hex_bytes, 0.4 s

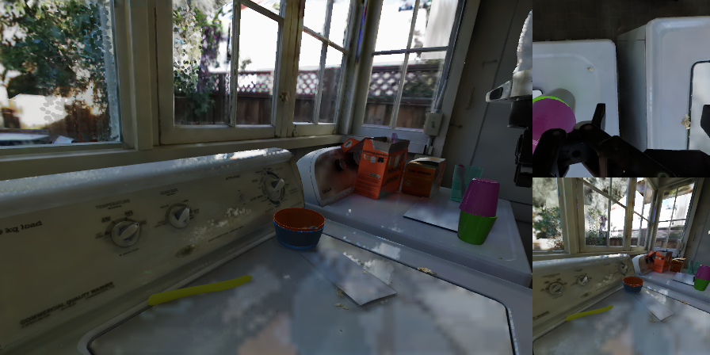R 522 114 495, 1 99 -12, -68 -8 -73, 85. Camera 306, 2 26 97, 100 -7 0

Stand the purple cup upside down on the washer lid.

6E257977786874C85C000
